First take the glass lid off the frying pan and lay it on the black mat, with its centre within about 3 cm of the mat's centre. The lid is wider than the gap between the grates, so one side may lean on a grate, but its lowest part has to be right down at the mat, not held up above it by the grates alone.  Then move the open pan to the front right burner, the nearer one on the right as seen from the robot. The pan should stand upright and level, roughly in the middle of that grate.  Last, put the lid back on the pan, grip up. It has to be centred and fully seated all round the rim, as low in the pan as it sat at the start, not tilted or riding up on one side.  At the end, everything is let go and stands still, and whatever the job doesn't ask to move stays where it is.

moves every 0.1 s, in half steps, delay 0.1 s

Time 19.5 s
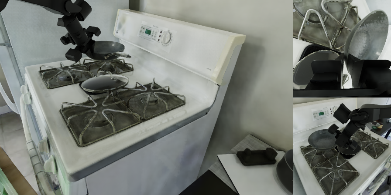C531 R441571449522587545540450577004

hold
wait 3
R503500495
R514494479500504500496
R525494454500508500496
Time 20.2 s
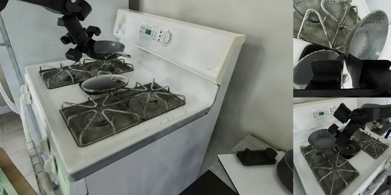C531 R441570447522587545540450577004

R539488430500512500496
R542488409498516501496
R541490389498520501496
R539492373498522501496
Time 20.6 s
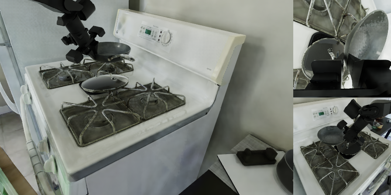C531 R450567430527587542548450572004

R533498363497522500496
R522506353497524500496
R510514350498524501496
R498522352498526501496
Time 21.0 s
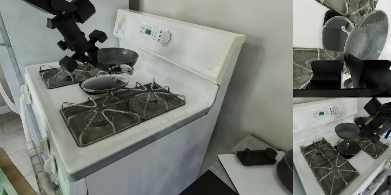C531 R455567402534587535559451564004

R488530358498526501496
R478534366498524501496
R471538379500522503496
R468540394498520501496
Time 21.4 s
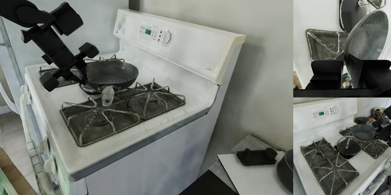C531 R452572374539588529570452553004

R468540413498518501496
R470536432498514501496
R478528451500510500496
R486518470
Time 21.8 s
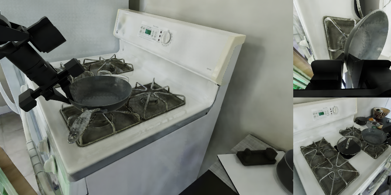C531 R446578360541588524575452546004

R494506489
hold
hold
hold
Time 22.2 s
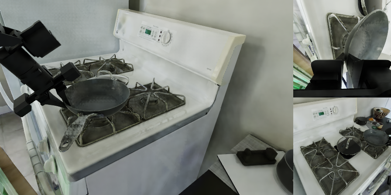C531 R445579359542588524575452546004

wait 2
R500506500
R498508501
R497510500
R497510500
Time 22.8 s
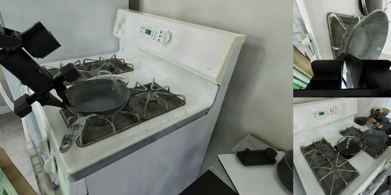C531 R445580359542587524575452546004

R497510500
R498512501
R498510501
R498508501
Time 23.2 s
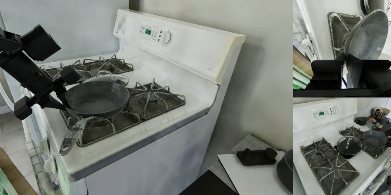C531 R445582359542587525575452546004

R497508500
R499508498
R497510500501502502496
R499510498
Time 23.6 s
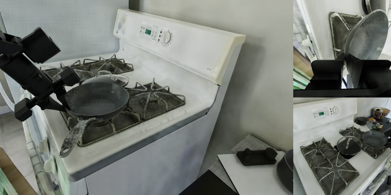C531 R445583359542587525575452545004

R499506498
R497504500
R497504500
R499504498
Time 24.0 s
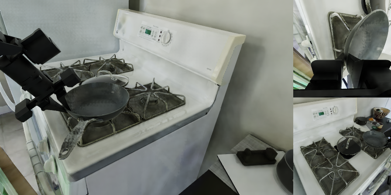C531 R445584359542587525575451544004

R499504498
R497504500
hold
R499500498498500501540
R500498500498500501540
R495486497500500500540
R485478491500500500540
R483460495503502500534
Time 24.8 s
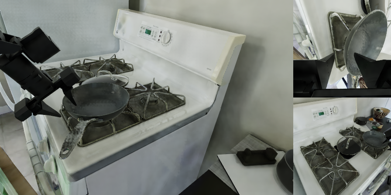C531 R444581358543587525575451544063

R483450501504504502523
R493440529511512507500
R504436556516518510500
R506460542511512507500
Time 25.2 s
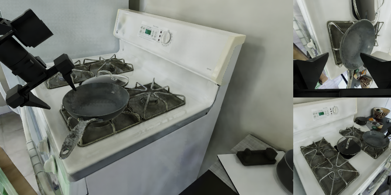C531 R443570364541587528579451535086

R503488513503506503500
hold
hold
hold
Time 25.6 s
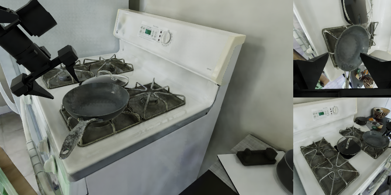C531 R443568365541587528581451533086

hold
R501500504
R507496515504504502500
R516492529508510504500
R524490542515516506500
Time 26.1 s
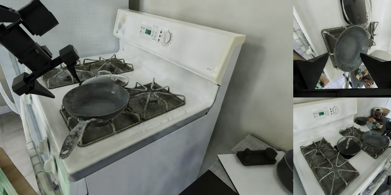C531 R445568368541587528583452530086

R528490557518522509500
R531492567519524510500
R532494580522526511500
R533496589526530513500
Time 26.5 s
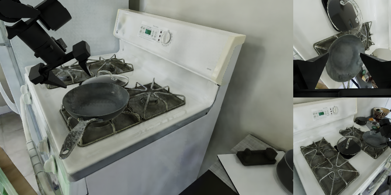C531 R451567381540586533589455510086

R531500598525530515500
R528506601527530517500
R524512602524530517500
R518516601524528517500
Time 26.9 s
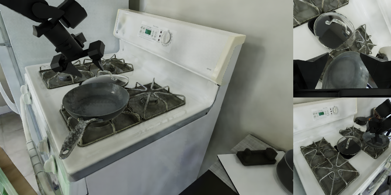C531 R456568400539584539592466483086

R511518596524526517500
R508520586521524516500
R505520576518522516500
R500520564516518513500
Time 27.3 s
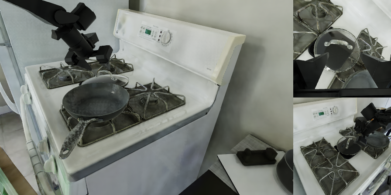C531 R458573418537582544590479463086

R499514547512512508500
R498510530507506505500
R499504511
hold
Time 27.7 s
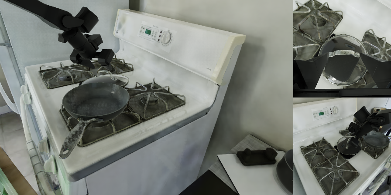C531 R458575425536581546589485456086

hold
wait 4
R507514505
R516542510
R519548510
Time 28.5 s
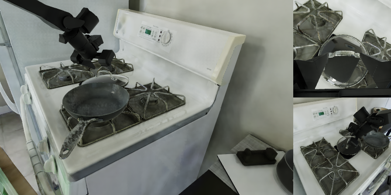C531 R459578425536581546589485456086

R509530505
R501506502
hold
hold
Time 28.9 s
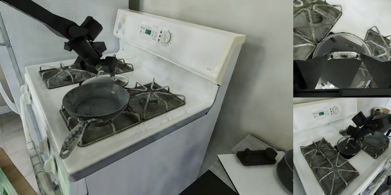C531 R461582426536581546589486456086

hold
R502500499500500500460
R502500499500500500460
R501498502500500500460
R500498500500500500460
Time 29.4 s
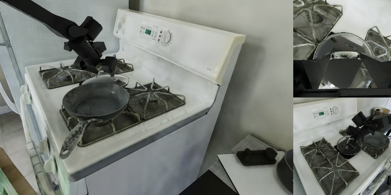C531 R460582426536581546589486456076

R501488502500500500460
R501478502
R503466503
R502456506
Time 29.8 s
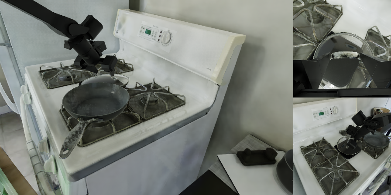C531 R460581426535582545589486456076

R502450506
R501450507
R501452504
R501452504503500497490
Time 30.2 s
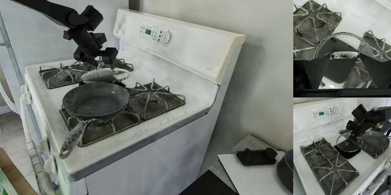C531 R461572427535582545589486456076

R502446483504506499490
R504438463506510501490
R504458471504508499490
R502482490
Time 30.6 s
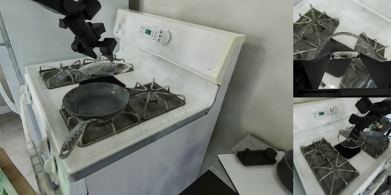C531 R462562422538581545587487452076

hold
hold
R501496502
R501496502
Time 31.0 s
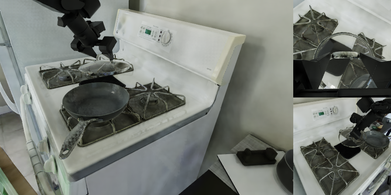C531 R461562422538581545587487452076

R501496502
R498496501
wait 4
R506498485501504502490
R518494446503512503490
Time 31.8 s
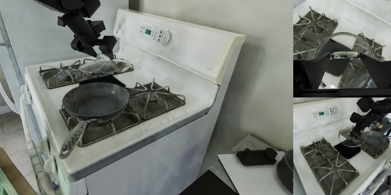C531 R461562421538581546586487452076

R529490396507524505490
R530492357511536507490
R520498337512540508490
R507504337513540507490
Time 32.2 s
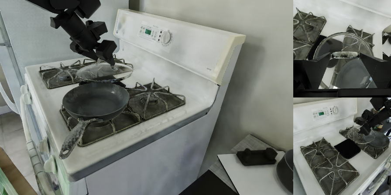C531 R467560395544580541574494433076

R495510354512536506490
R489514385509530505490
R489512429505520503490
R493506472503508500490
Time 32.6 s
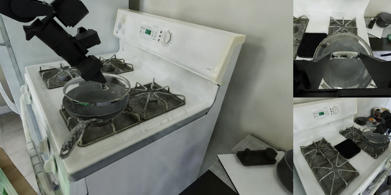C531 R466561371550579536558501418076

R497502497
hold
hold
hold
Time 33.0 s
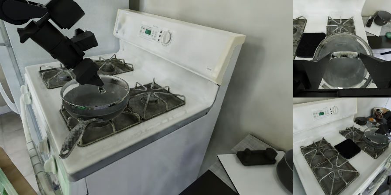C531 R465561371551578537557501418076

R500506500
R500512500500498500490
R498512501499496498490
R500512503
R501512502498496501490
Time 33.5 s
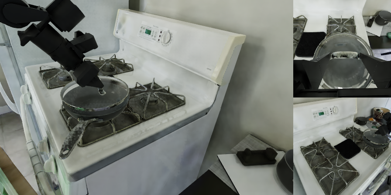C531 R465563371550578537559501419076

R500512500
R500510500499498498490
R498510501
R500506503
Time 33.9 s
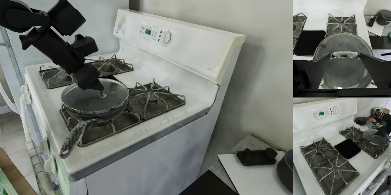C531 R465566371550578538560501420076

R500506500
R500508500498498501490
R500510500
R500508500
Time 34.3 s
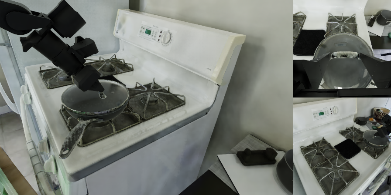C531 R465567371549579538560500420076

R499508498
R500508500
R500506500
R500506500
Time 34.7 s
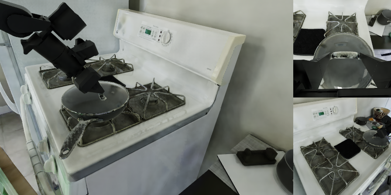C531 R465568371550578538560500420076

R500502500
R500502500
hold
hold
R499502498500500500514
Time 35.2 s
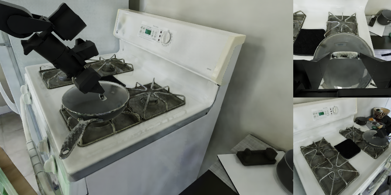C531 R465568371550578538560501420076

R499502498500500500511
R499502498498500501511
hold
hold
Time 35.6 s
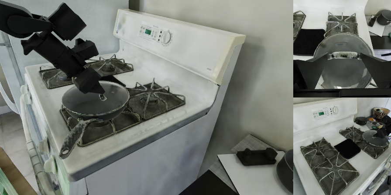C531 R465568371550578538560500420085

hold
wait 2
R496486498
R493472495
R487448490
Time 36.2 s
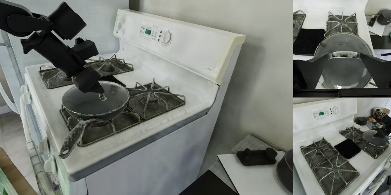C531 R465566371549579538560500420085

R480434485
R471418477
R464414475
R479444484
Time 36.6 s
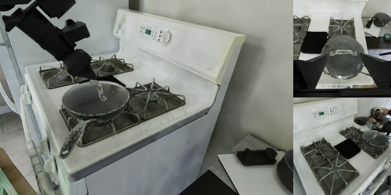C531 R460551367550578537560500420085

R492480493
hold
hold
hold
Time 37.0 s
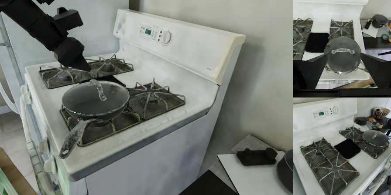C531 R459548366550578538560500420085

hold
hold
hold
hold
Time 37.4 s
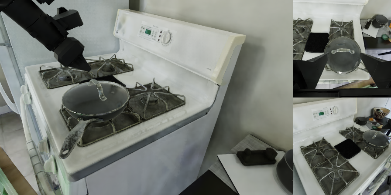C531 R459548366550578538560500420085

hold
hold
hold
hold
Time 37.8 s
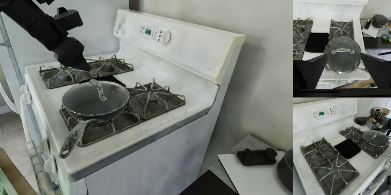C531 R459548366550578538560500420085

hold
hold
hold
hold
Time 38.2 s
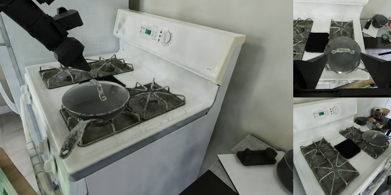C531 R459548366550578538560500420085

done
